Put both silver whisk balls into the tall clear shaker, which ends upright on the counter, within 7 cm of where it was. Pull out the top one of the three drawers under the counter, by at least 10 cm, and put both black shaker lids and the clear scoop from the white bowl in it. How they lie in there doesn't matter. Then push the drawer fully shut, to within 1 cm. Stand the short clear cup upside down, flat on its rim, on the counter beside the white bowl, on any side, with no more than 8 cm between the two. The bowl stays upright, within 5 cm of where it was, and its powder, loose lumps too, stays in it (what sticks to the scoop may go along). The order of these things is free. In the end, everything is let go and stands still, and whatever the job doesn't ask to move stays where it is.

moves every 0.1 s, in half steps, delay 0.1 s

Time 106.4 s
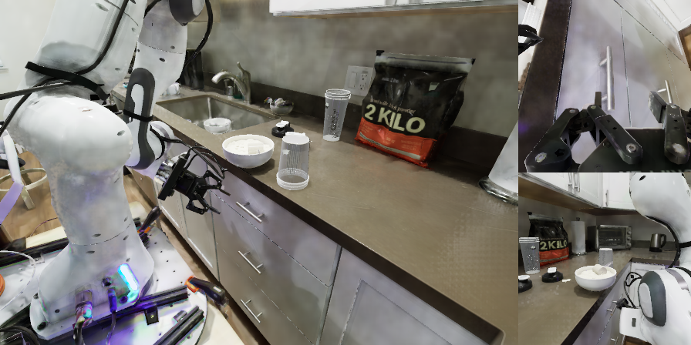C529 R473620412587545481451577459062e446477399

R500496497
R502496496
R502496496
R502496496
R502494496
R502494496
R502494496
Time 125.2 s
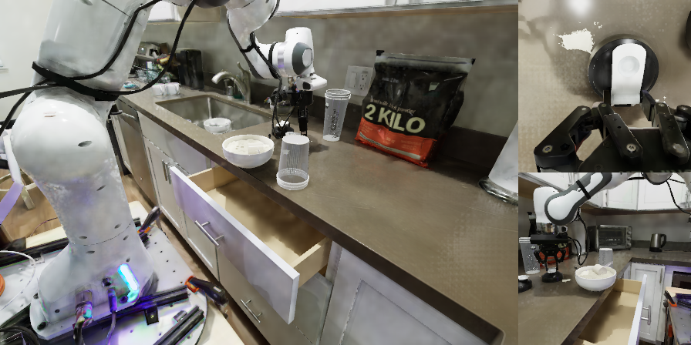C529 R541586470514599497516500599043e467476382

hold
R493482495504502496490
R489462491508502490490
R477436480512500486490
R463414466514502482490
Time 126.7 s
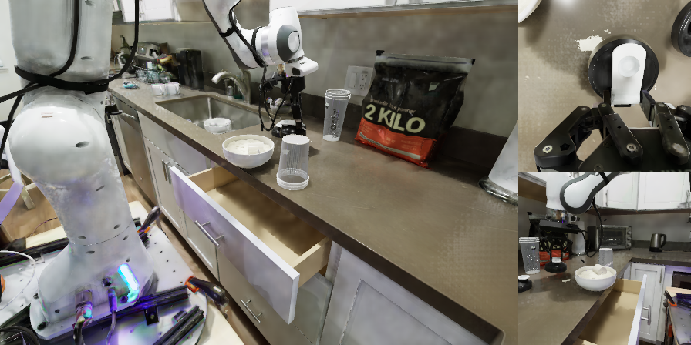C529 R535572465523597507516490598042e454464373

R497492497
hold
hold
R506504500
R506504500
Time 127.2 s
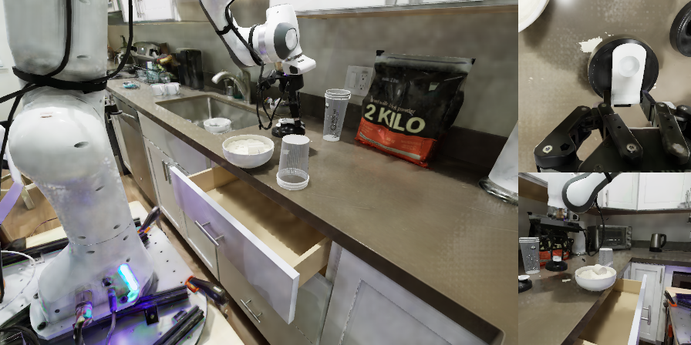C529 R534570464524597507516489598042e452463371

R504504502
R503502503
R503502503
R501502504
R501502504
R501502504
R488484478498498510490
R473466452495494521490
R452442417491490532490
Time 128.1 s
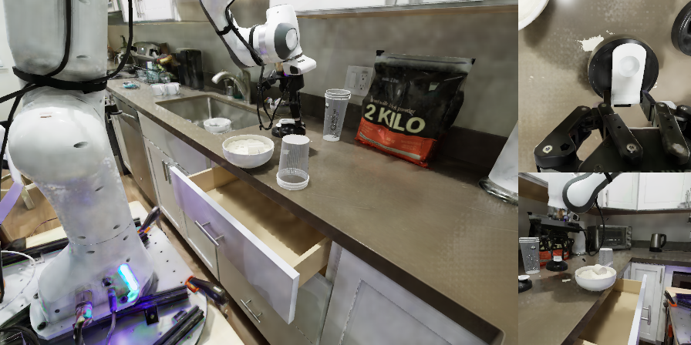C529 R534570463523597507516490598042e452462370

R438416389489484542490
R425400376489482545490
R417396373491480546490
R411398375492480548490
R411402378492480548490
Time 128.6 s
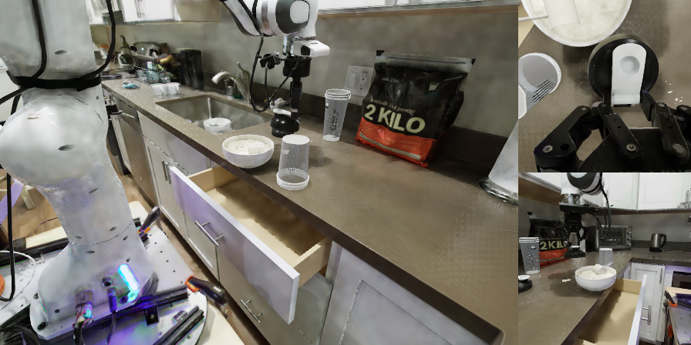C529 R525557444498600500512501599042e445457363

R414404381493480549490
R417402384495480551490
R427414399498482545490
R438426413501482537490
R444438424503484533490
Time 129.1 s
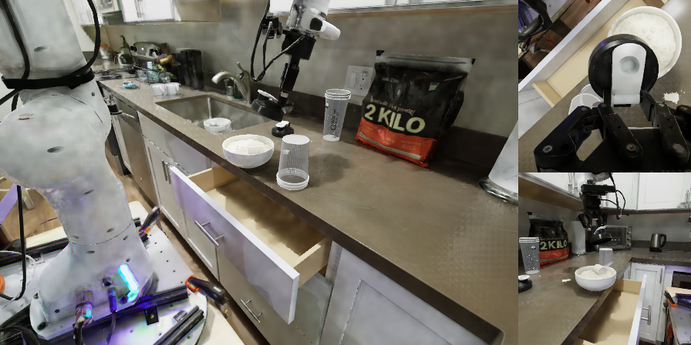C529 R512542420472595490502511599042e437454357

R454454447504486526490
R459468443506486522490
R461478436508484517490
R457486420506482516490
R461490433506486513490
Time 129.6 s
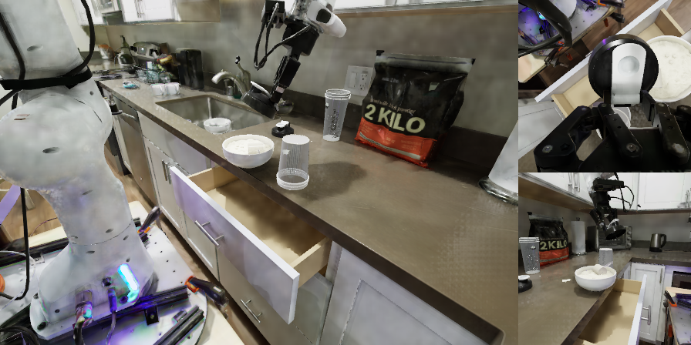C529 R507538408461591486493512599042e435454355

R469512433508484503490
R476532435509482495490
R481550428511482488490
R483542443509484489490
R488550448511486485490
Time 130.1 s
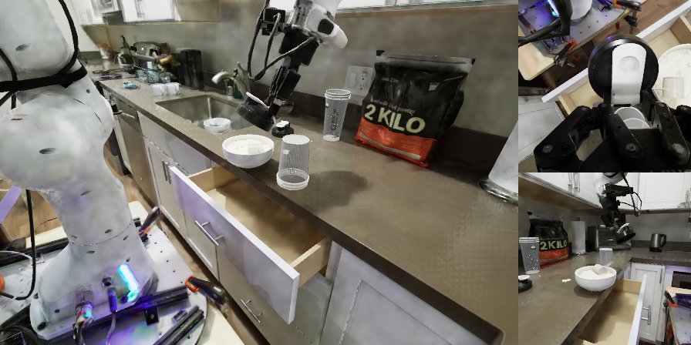C529 R505543396461591485486510599042e429453352

R497560455514486479490
R502572455515484475490
R498558462511486479490
R499560463512486478490
R503562465513486475490
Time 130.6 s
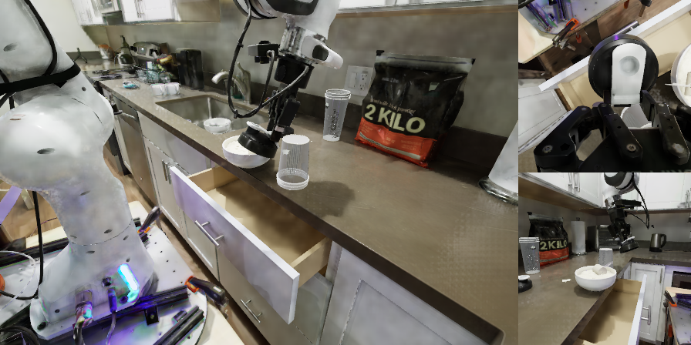C529 R507556389473595488481507598042e422452349

R507572464514486471490
R502556466512488478490
R502558466512488478490
R507562466513486475490
R510572464514486471490
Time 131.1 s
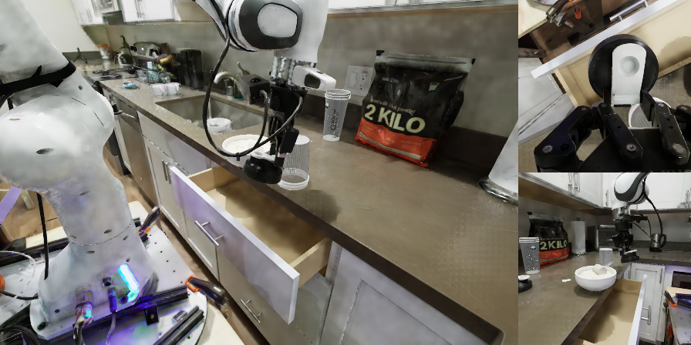C529 R509569384487599493477504597042e417452347

R504556469511488476490
R505558466510488478490
R509560468510488475490
R514570465513486472490
R510558469510488478490
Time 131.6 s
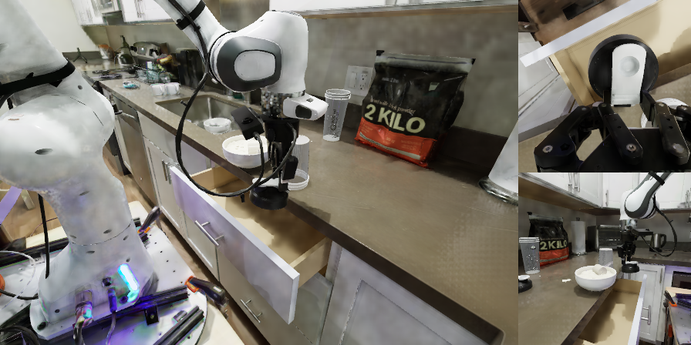C529 R512583379504600499473501596042e417452347

R507566475508490485490
R509572481506490486490
R512584484506490486490
R509572486506492492490
R506578492504494496490
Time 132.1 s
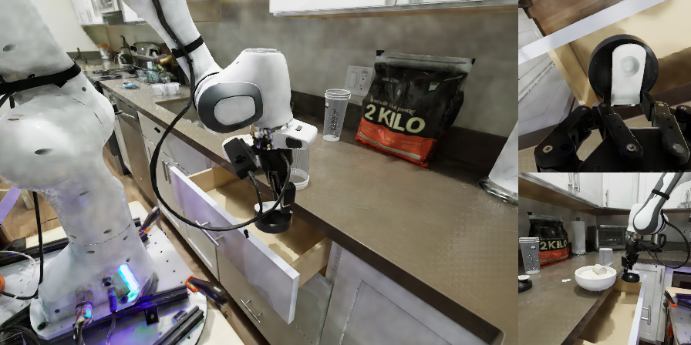C529 R513596375516599504469501595042e425452348

R509582498
R507592502
R506578500
R506578500
R511568503
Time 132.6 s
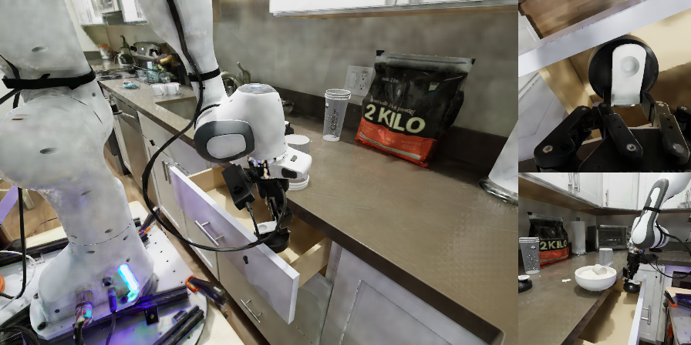C529 R512610373517598506468500595042e442455353

R515562505
R517556501
R516544499
R516538499
R514530501
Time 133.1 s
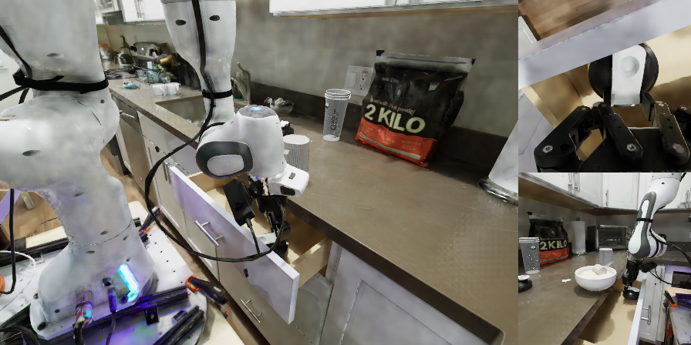C529 R512620374516598506467500595042e456460356

R514526501
R513524499
R513522499
R513522496
R513520496
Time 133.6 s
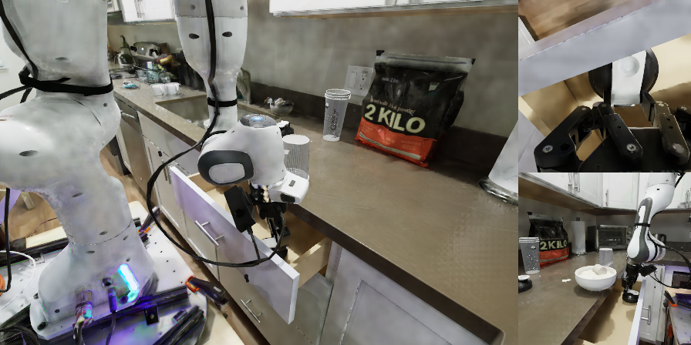C529 R513625374516598506468500595042e462463356

R513514496
R511508498
R511504498
R511502498
R509500498
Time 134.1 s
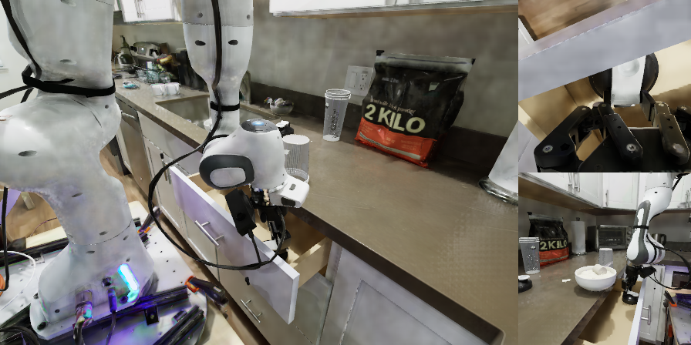C529 R513627374516598506467500595042e465465356

R506500497
R501500499500500500517
R500500500500502500517
R499500499500502500517
R499500499500500500510
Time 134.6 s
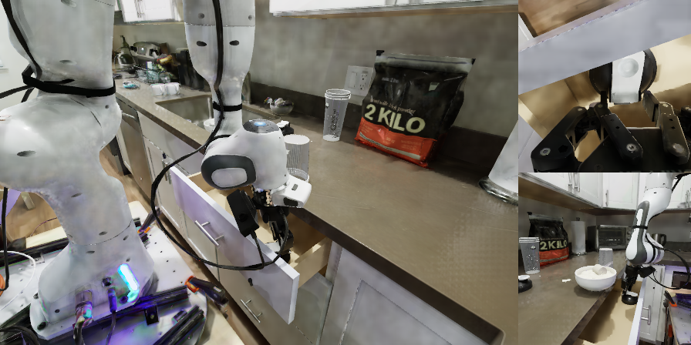C529 R514627374517598506467500594054e465465356

R499500501
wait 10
R499466499
R499432499
R496386501
R487348504498498504500
R473324511497494506500
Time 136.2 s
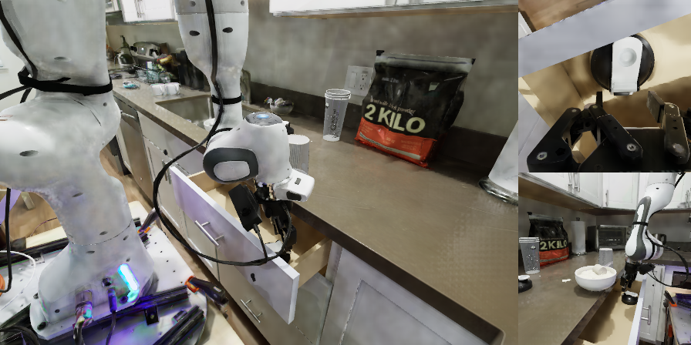C529 R516621374516598506466500594059e458462355

R466358507497496506500
R455360503494496505500
R447362507494494508500
R444350513492490510500e308498434
R447338519491488511500e315510430
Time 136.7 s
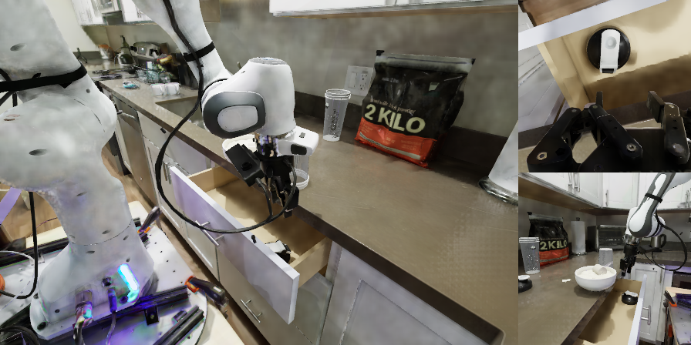C529 R513596378511599505460500592059e427453349

R448330523492488510500
R453332534492486510500
R457336542492484510500
R467354562493482507500
R475370579494482505500
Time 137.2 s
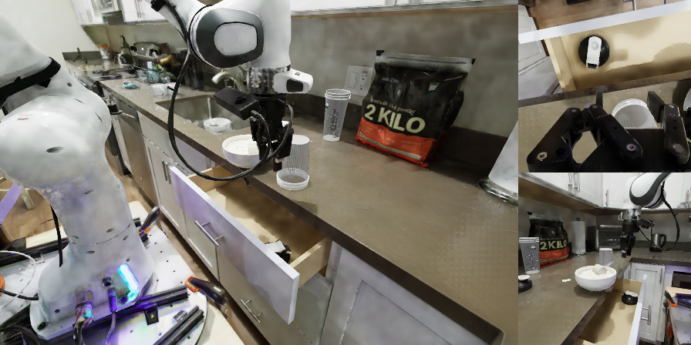C529 R505568386505600503449499586059e403455341

R486406588496484501500
R494436592499486501500
R500458592499490501500
R501478567498494504500
R506490570500496503500
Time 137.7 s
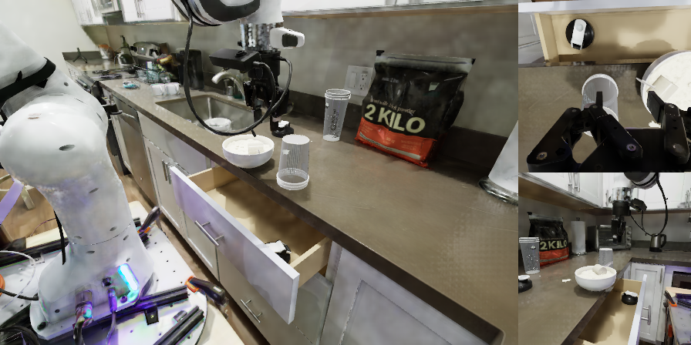C529 R504552403507600504438501578059e401455339

R512498576500496503500
R515502589503496500500
R515502576
R517506579504498499500
R521510583506496497500
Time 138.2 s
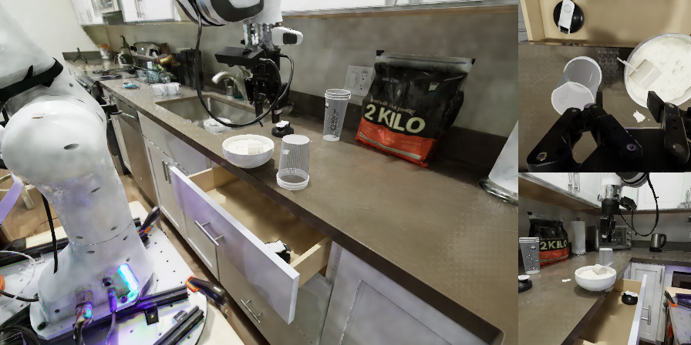C529 R505552416507600505433501574059e408453343

R524512595507496496500
R517510576
R519512580504498499500
R521512583506498497500
R525512593504496496500
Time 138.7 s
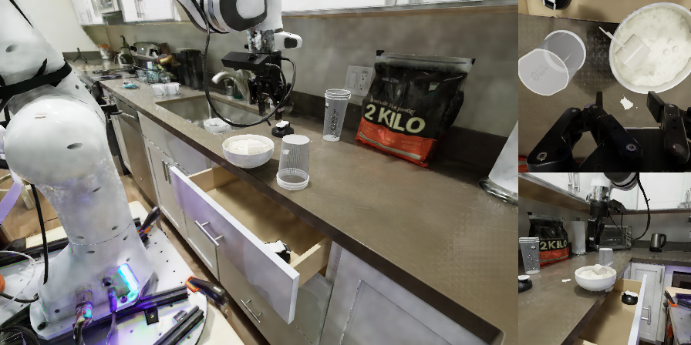C529 R508555430510599509429500571059e416452348

R522510575
R523512576502498496500
R527512581503496494500
R528514591505494493500
R525512572503498494500
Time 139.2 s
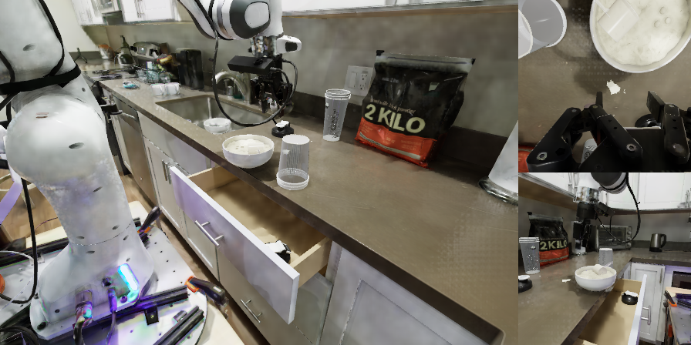C529 R510557445512598514425500567059e425453354

R526512576503498494500
R529512579502496493500
R529514592502494493500
R525512575502498496500
R527514578503498494505
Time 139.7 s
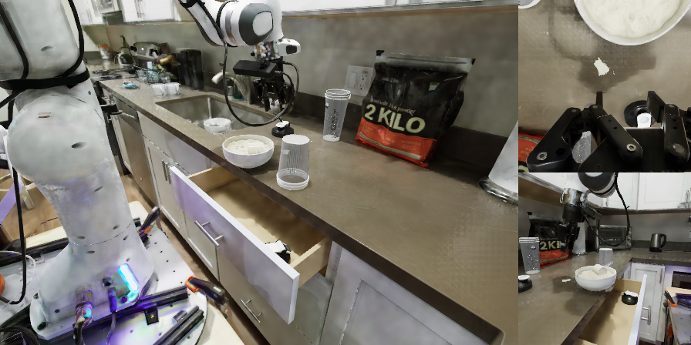C529 R513559459515597518422501562059e434454361

R531514582503496494505
R532516592505496493500
R526514576503498494500
R526516579503496494500
R529516582503496494500
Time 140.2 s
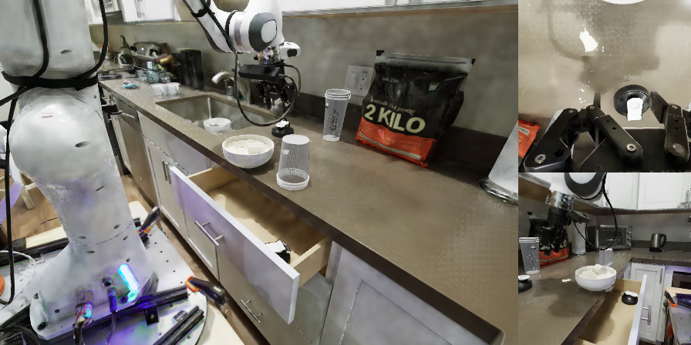C529 R516562473517596522419501558064e443458367

R531514594505494493500
R529512576503498494500
R529516579503498494500
R530516578505498493500
R531514579505496493500
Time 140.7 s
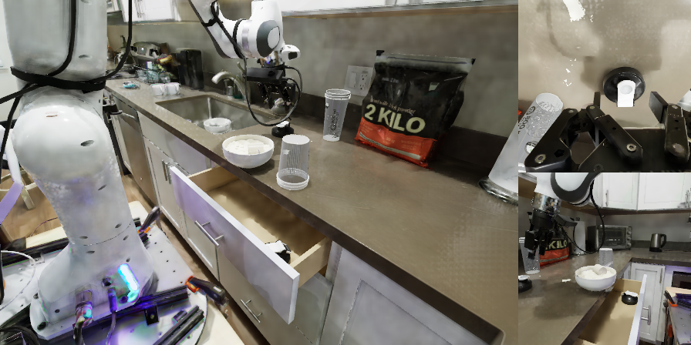C529 R519564487518595526415502553064e450463374

R529514574503498494500
R527512554
R526510544500502494500
R525508537500502494500
R524506532500502494500
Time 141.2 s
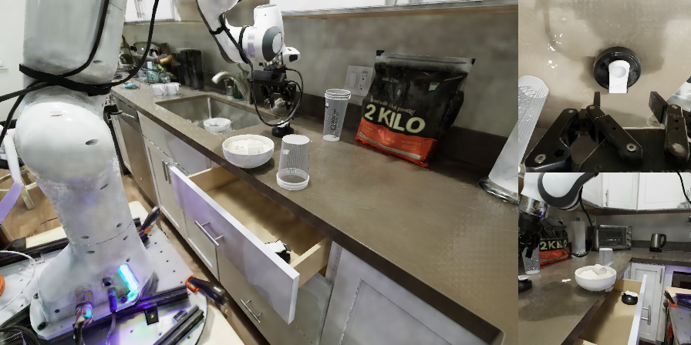C529 R520566498519594529413502550064e456468380

R521504529500502494500
R523506525500502494500
R520506522500502494500
R520506522499502496500
R519506521499502496500
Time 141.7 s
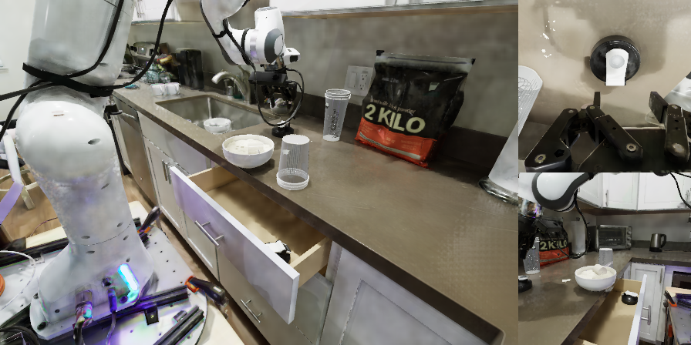C529 R522567503519593531412502548064e458471383

R519504515497504494500
R518504508497504494500
R517502504496504496500
R514502501497506497500
R516502499497506497500
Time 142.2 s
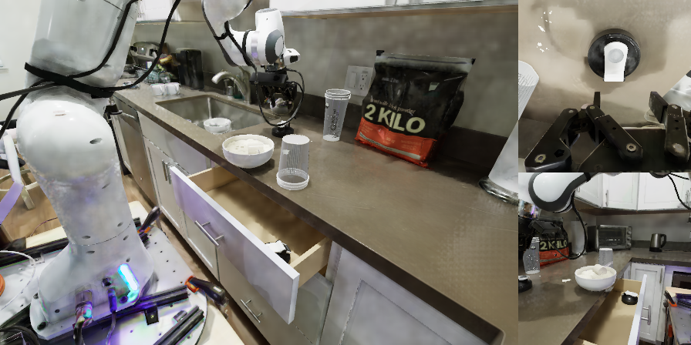C529 R522567505520593531412503548064e459472384

R514502498497506497500
R511502498
R506502497
hold
hold
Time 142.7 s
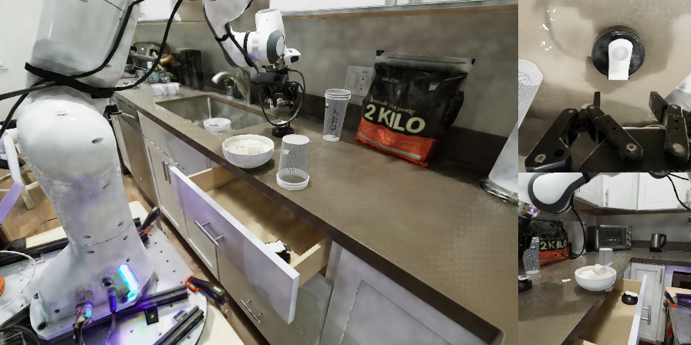C529 R524568506522593531413504550064e459473385

hold
hold
hold
hold
R505526506496498504500
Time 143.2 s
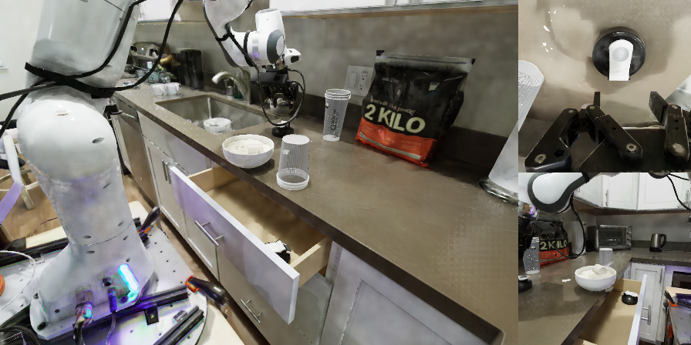C529 R524568505522593530413504550064e459473386

R509552513493496507500
R514578522489496512500
R518594529489494515500
R518574529492494512500
R516562529495494510500
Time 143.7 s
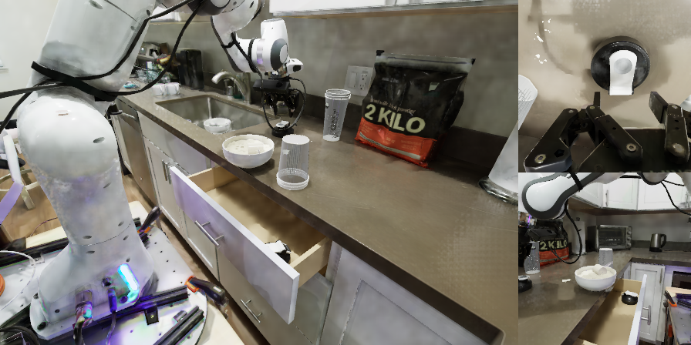C529 R525578506517596524413503550064e463478389

R513552526495494510500
R507532520495494507500
R505518517498494504500
R504506513500494503500
R502498509
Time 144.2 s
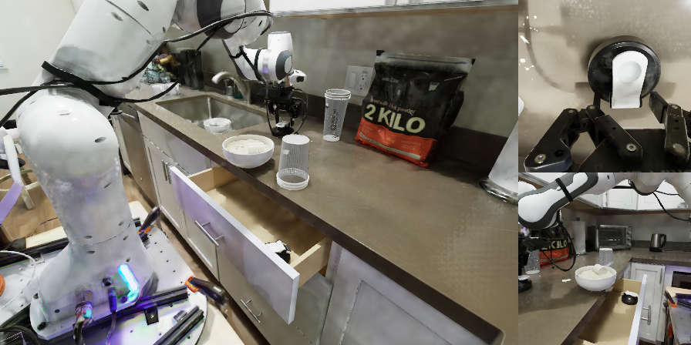C529 R527586509513597521413501550064e467486394

R503496506
R501498504
R500500503501496501460
R497502503503498503460
R497502503501500501460
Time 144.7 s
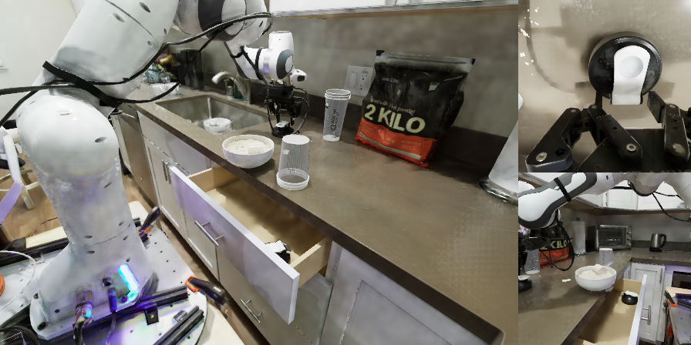C529 R527586509512597521412501548055e467487395

R499500501501500501460
R499500501501500501460
R500500500500500500461
R500500500500500500461
hold
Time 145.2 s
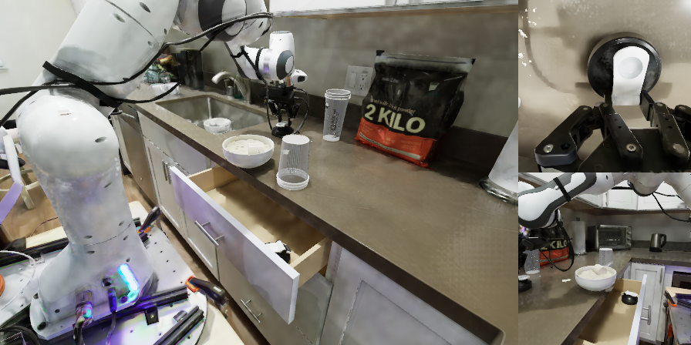C529 R527586510511597521412500547040e467487394

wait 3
R494480497504500496490
R490462492508500490490
R477436480512500486490
R462416464514500482490
R456414451511502482490
R455422441508504485490
R467448443505504487490
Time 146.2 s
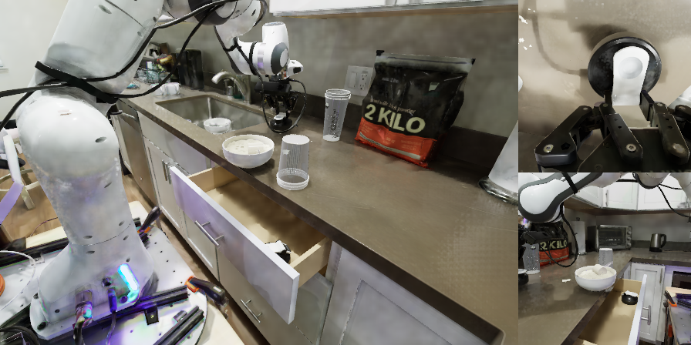C529 R524576511517594529411502546040e463480391

R480470451502504490490
R489488461500504494490
R494496470502504496490
R495496477502504496490
R495494480502504496490
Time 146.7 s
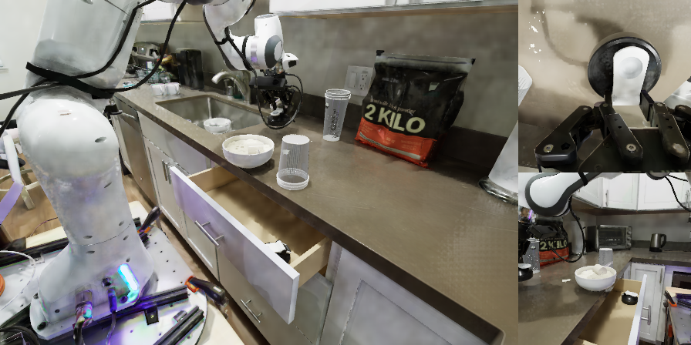C529 R521572507520593530411504546040e459474387

R494494481
R492494485
R495498491
R496500496
hold
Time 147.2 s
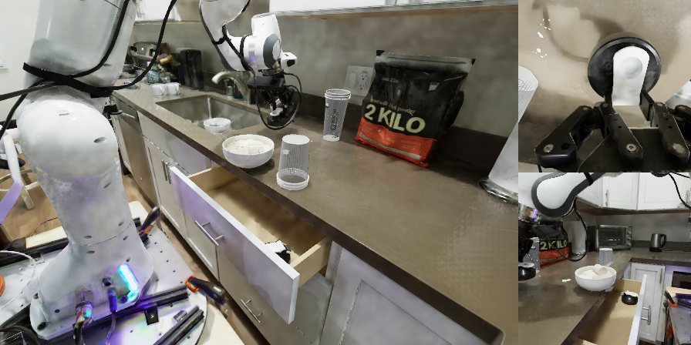C529 R521571504522593530412505548040e457472385

R501502504
R500502506
R501502507
R501502507
R503502506
R503502506
R503502506
R503502506
R494488481501502507490
R484474455502504511490
R480470448504504513490
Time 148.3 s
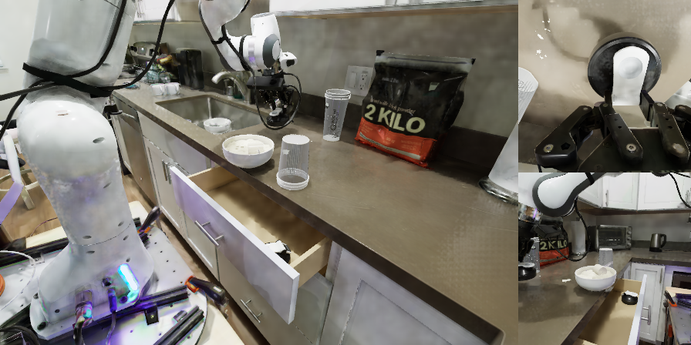C529 R520570504521593531413504548040e457471384

R471460426502502514490
R460452412501500516490
R453448400499500517490
R459458410498500513490
R456458407498500513490
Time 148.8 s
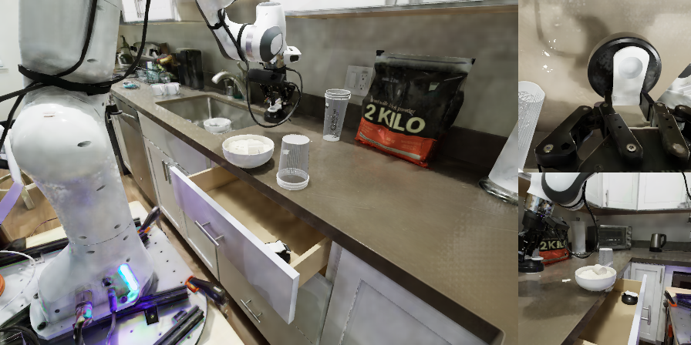C529 R518564494514593534414494551040e454465376

R452458406501500516490
R450454397501500518490
R458460412499498514490
R459456410501498513490
R453456410502500514490
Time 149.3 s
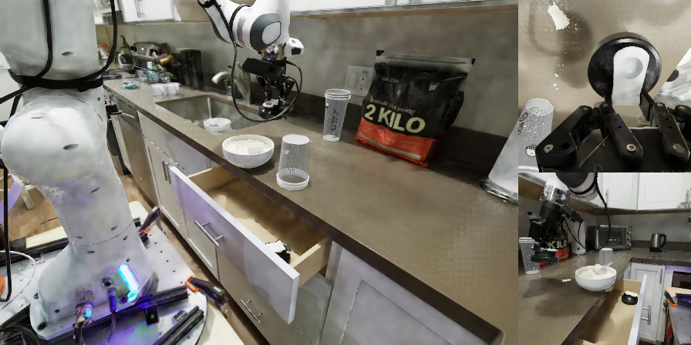C529 R513557481506594535417485553040e444458367

R451452404502500517490
R457458417501500513490
R457454417502500511490
R455454414504500513490
R454450407505500517490
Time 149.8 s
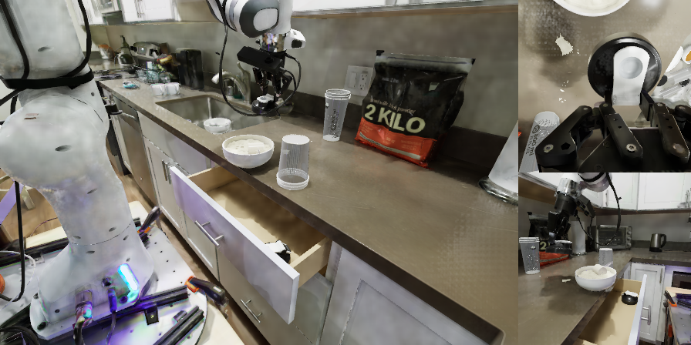C529 R508550469498593536419478555040e434454361

R460456420505500514490
R460452420506500513490
R456450421508500515490
R452448414508500517490
R458454427508500515490
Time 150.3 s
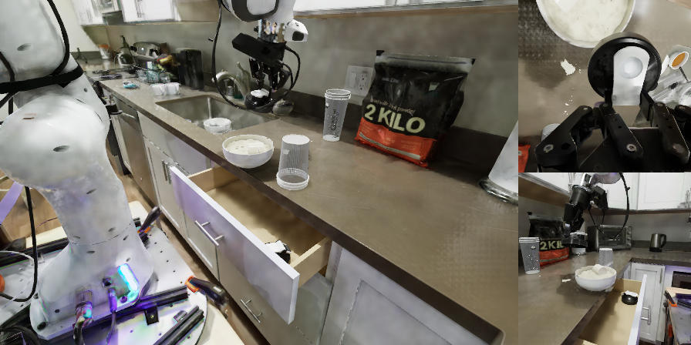C529 R504543455490593537423470556040e423453354

R458452427509500513490
R454450426511500515490
R452446420510500518490
R457454434509500513490
R457452434509500513490
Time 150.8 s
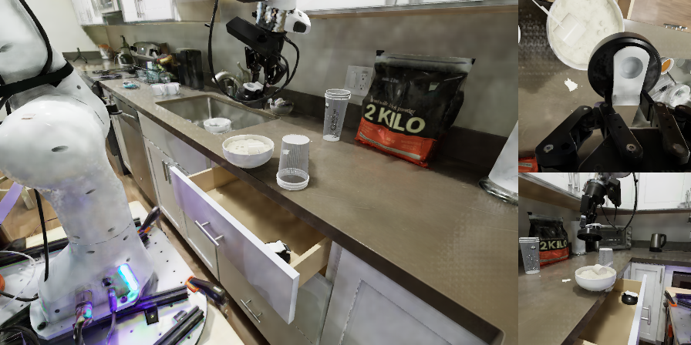C529 R499536442483591538428462558040e414453349

R452452433511500515490
R450446424512500516490
R458454438512500513490
R458458436512500513490
R455466430511500512490
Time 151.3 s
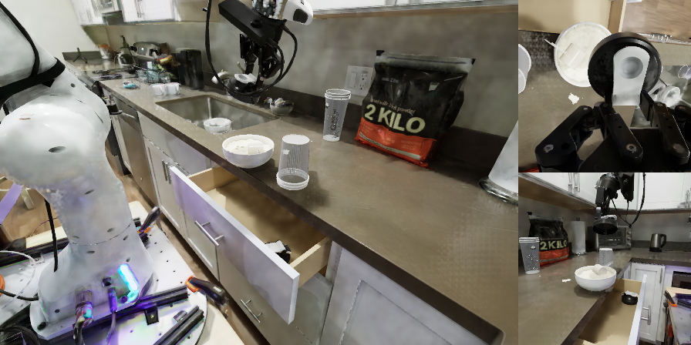C529 R494529429476589540433455559040e406454344

R453468421511502515490
R461472436509500510490
R464494433507502505490
R467516430503502500490
R466534420499502499490
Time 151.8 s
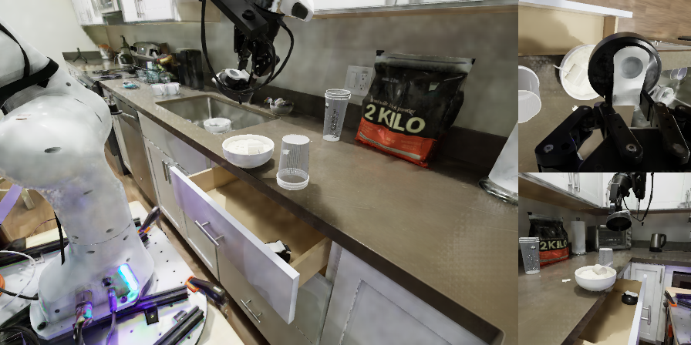C529 R490526416472586542439450561040e400455340

R471528438
R477542451497500494490
R485556462495500488490
R492574464494502484490
R493562474495500486490
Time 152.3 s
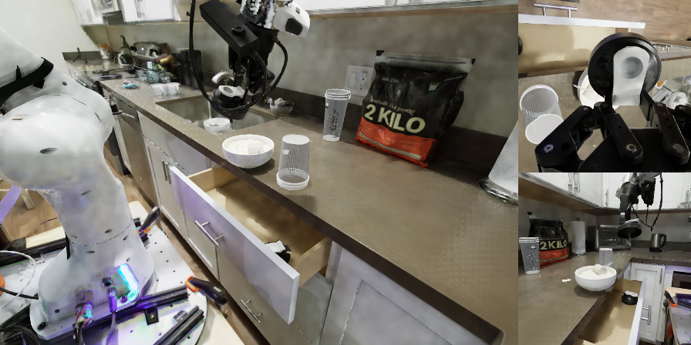C529 R488535406474589539440454566040e394457339

R497568481495500483490
R502574485493500480490
R506584486491500478490
R502568487492500483490
R502570487492500483490
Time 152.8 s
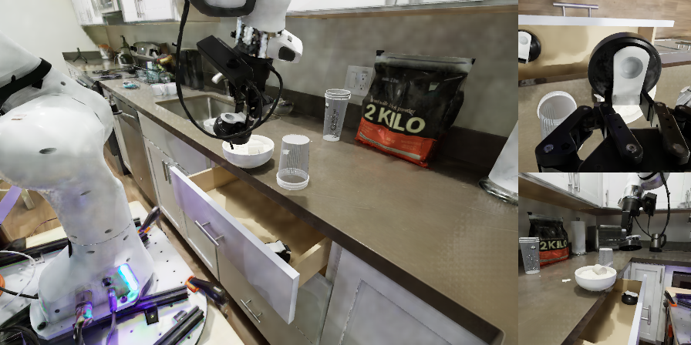C529 R489550403482593533439464570040e392458340

R508572488493500480490
R511582488490500477490
R506566489492498483490
R506572489491498484490
R510576491491500484490
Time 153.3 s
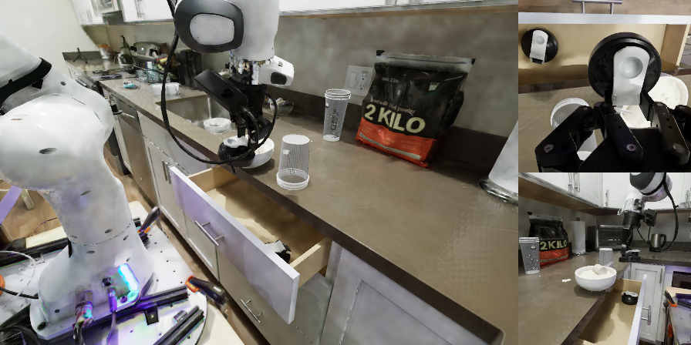C529 R491564400493596526437476574040e392458342

R513588491488500481490
R509572495492500485490
R507574496491502487490
R510578499492504485490
R510588499491506484490
